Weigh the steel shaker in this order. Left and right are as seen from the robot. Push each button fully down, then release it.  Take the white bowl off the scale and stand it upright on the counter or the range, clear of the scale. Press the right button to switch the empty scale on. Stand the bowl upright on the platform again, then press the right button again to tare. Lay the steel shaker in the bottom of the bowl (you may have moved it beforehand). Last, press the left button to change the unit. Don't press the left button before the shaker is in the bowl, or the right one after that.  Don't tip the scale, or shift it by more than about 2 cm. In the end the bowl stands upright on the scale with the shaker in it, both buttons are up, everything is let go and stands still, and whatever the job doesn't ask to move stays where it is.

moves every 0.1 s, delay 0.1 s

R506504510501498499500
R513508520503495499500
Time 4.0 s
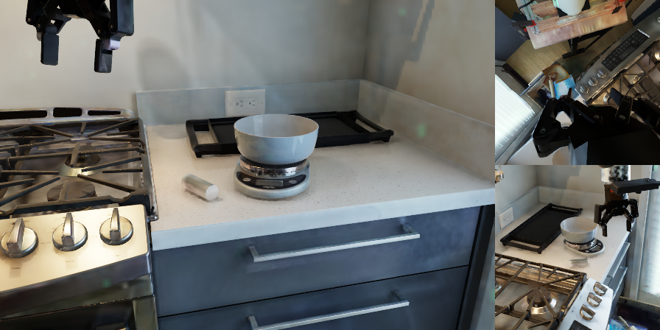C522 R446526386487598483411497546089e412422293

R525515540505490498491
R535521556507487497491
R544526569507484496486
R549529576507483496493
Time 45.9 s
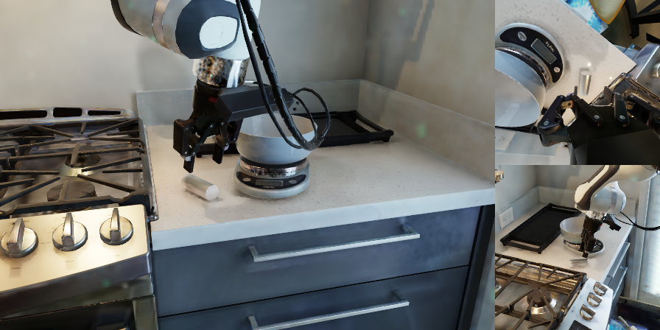C522 R476580444480596517430498429066e446451342

R503502510
R504499510
R504499510
R503500509
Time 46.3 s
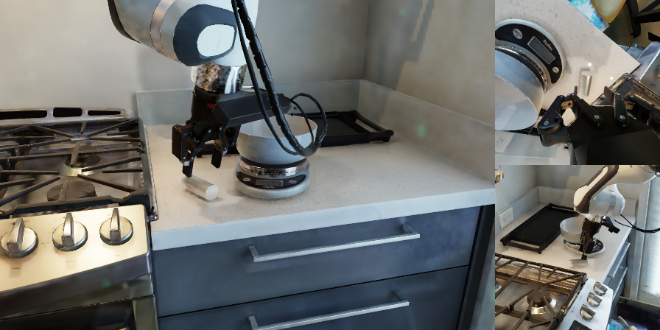C522 R476580444480596518429499429066e446452343

R502501507
R501502505
R501503503
R501503502
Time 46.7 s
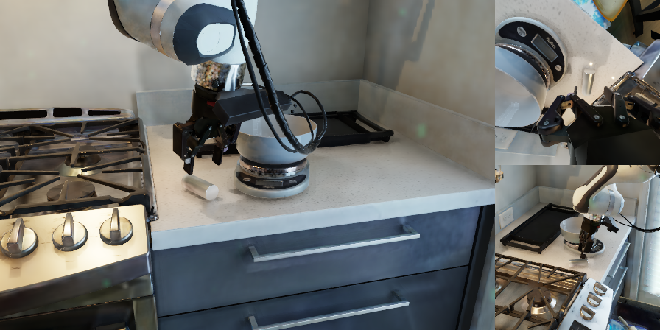C522 R476580446481596519429500430066e447453343

R502502500
hold
hold
hold
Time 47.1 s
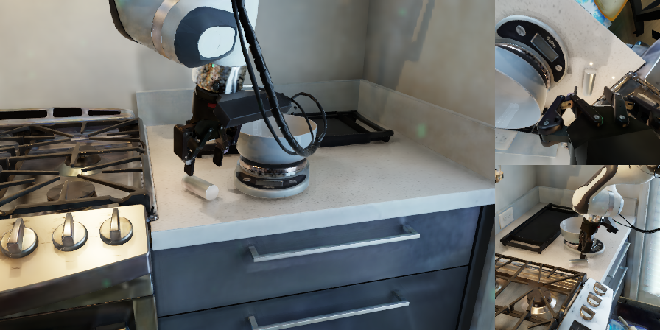C522 R477581446481596519429500430066e447454344

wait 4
R497508500
R496516501500502500500
R494525502
R494531503500503501500
R494527503
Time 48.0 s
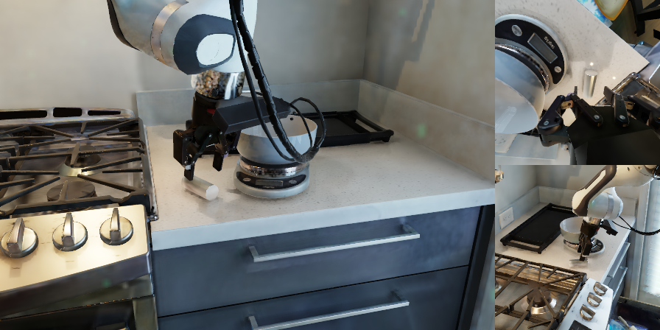C522 R476585447481596519428500430066e447455345

R496521503
R498514505
R499510505
R500506505
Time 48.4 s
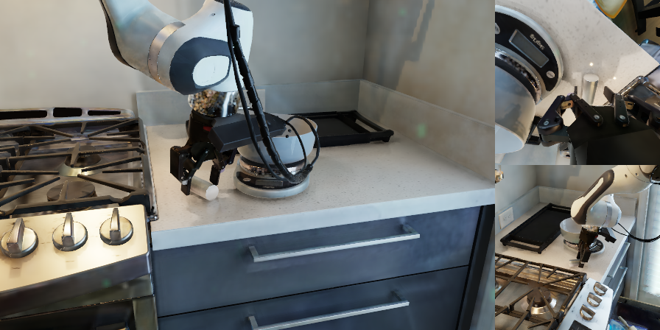C522 R475591447481596519428499431066e448458347

R500504504
R501503503500501500460
R501502503500501500460
R500501502500501500460
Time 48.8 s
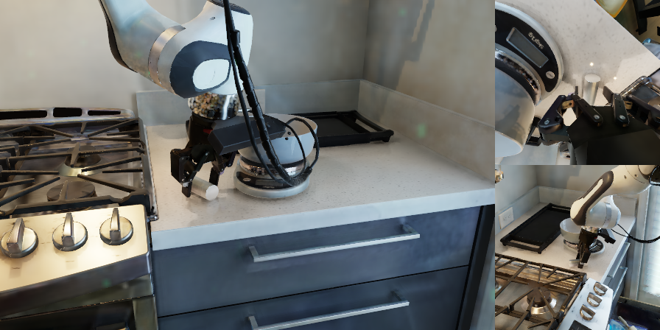C522 R475592447481596519427499431052e448459348

R500501502500501500460
R500501501500501500460
R500501501500501500468
R500501500500500500469
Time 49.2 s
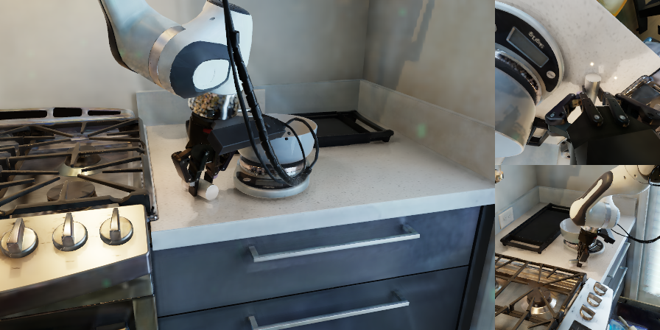C522 R475592448481596520427499432031e448460348

R500501500500500500469
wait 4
R502489497
R504478495
R506469493
R505462491
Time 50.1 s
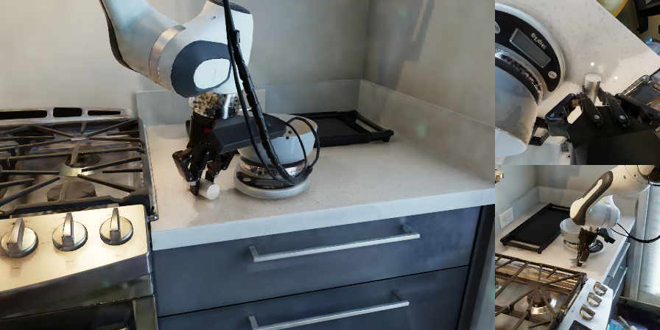C522 R476590448482596520426501432031e448459347

R502467489
R498475487
R495484486498499502490
R493489486498499502490
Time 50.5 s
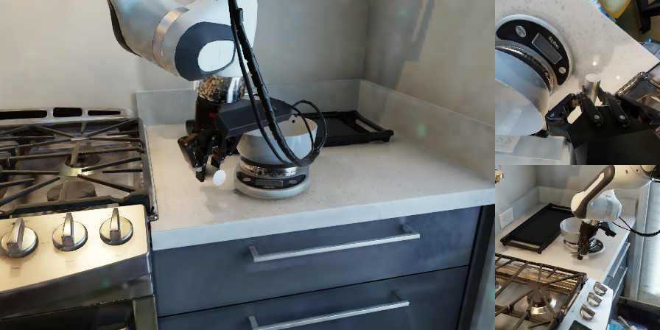C522 R478584449483596522426502432031e447456346

R493491485498499503490
R494490487
R495491492
R496493496
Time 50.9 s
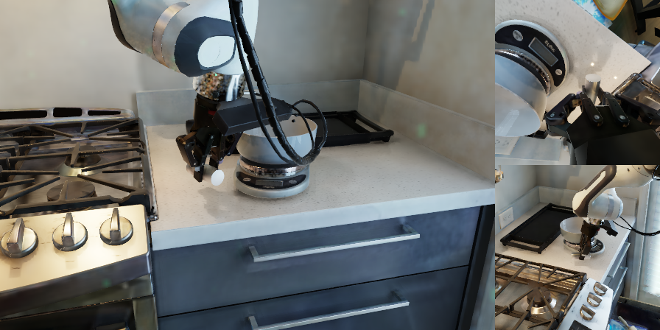C522 R478583446482596519426500432031e447454344

R496497500
R498500502
R499502502
R501502502
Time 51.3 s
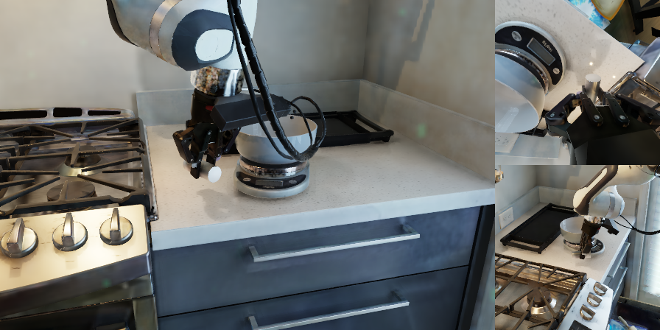C522 R476582445481596520427499432031e447453343

R502502502
R502502503
R502502503
R501502503
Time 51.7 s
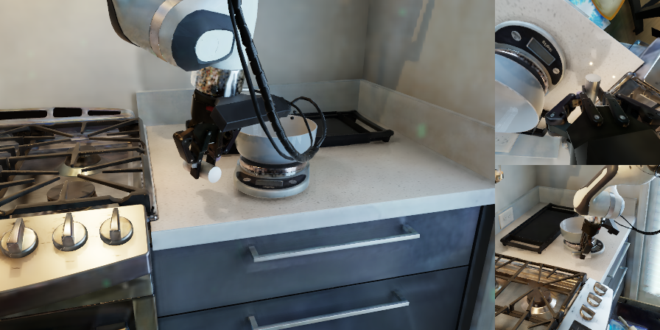C522 R476582445480596520427499432031e447453343

R501502503
R501502503
R501502503
R501502503
R501501503
R502501503
R502500503
R502500503
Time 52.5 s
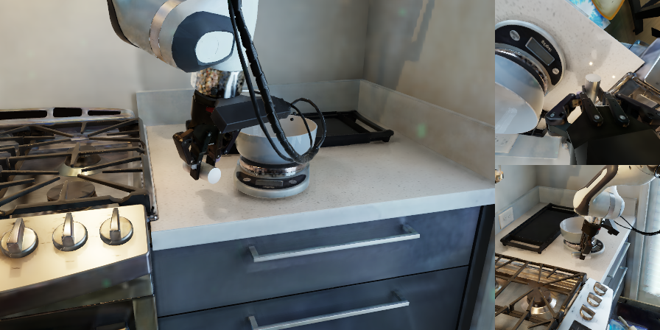C522 R476582445480596520427499432031e447453343

R501500502
hold
hold
hold
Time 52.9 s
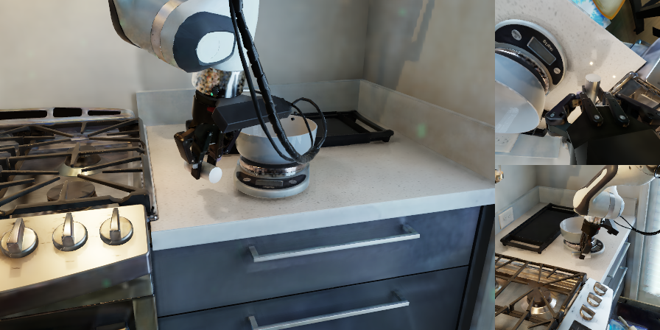C522 R477582446480596520427499432031e447453343

R501489499500502499490
R503478497500504499490
R505457494499508499490
R506439490499512500490
R513427492498520500490
R519423494497526501490
